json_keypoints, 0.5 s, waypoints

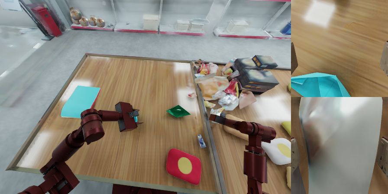R 511 -535 42, 44 -24 -86, -42 -91 4, 65. L 485 32 180, 26 -61 -75, -95 -29 -9, 70. Base. Head 0 58. Camera 272 2 744, 53 -2 -85, -2 -100 1
{"right": {"points": [457.8, -506.0, 145.7, 528.7, -496.0, 40.4, 492.9, -573.3, 43.5]}, "left": {"points": [454.3, 104.9, 270.5, 442.2, 19.2, 175.9, 528.0, 45.1, 184.4]}, "base": [0.0, 0.0, 0.000], "head": [0.000, 1.012]}

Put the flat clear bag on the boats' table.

{"right": {"points": [457.9, -505.7, 139.2, 528.8, -496.2, 33.8, 492.6, -573.0, 36.9]}, "left": {"points": [454.4, 105.1, 270.5, 442.9, 19.7, 176.0, 527.3, 45.0, 184.3]}}
